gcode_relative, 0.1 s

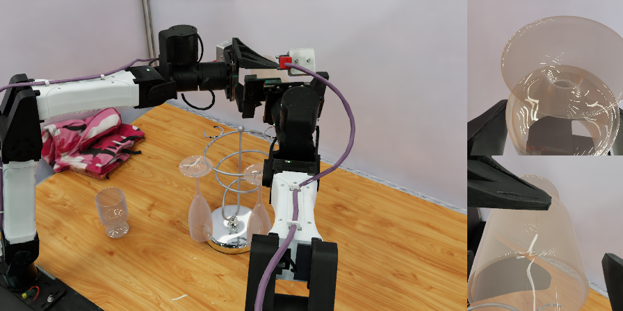R 438 -55 393, 75 61 23, 63 -77 -1, 93. L 458 -33 393, 65 -76 -2, 2 0 100, 68. Camera -237 -397 820, 66 43 -62, 55 -84 0

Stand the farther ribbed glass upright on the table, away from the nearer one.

T1 G91 G1 X0.0 Y0.0 Z0.0 A0.0 B0.0 C0.0 S93.1
T2 G91 G1 X0.0 Y0.0 Z0.0 A0.0 B0.0 C0.0 S51.2
